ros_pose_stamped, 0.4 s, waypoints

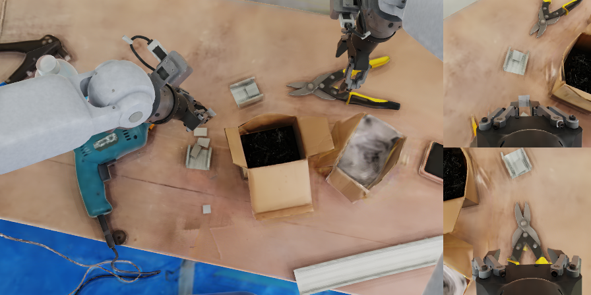R 567 -319 81, 1 12 -99, 100 -10 0, 82. L 507 -43 64, 21 -44 -87, -85 -53 6, 17. Camera 117 -39 992, 32 -3 -95, -8 -100 0
right_pose: {position: {x: 0.5671, y: -0.3191, z: 0.0809}, orientation: {x: -0.739, y: -0.671, z: -0.045, w: 0.044}}
right_gripper: {position: 0.0816}
left_pose: {position: {x: 0.5066, y: -0.0432, z: 0.0644}, orientation: {x: 0.850, y: -0.462, z: 0.204, w: 0.146}}
left_gripper: {position: 0.0175}

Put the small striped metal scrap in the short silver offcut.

right_pose: {position: {x: 0.5670, y: -0.3187, z: 0.0817}, orientation: {x: -0.740, y: -0.670, z: -0.043, w: 0.039}}
right_gripper: {position: 0.0821}
left_pose: {position: {x: 0.5637, y: -0.1049, z: 0.0350}, orientation: {x: 0.790, y: -0.562, z: 0.199, w: 0.145}}
left_gripper: {position: 0.0000}
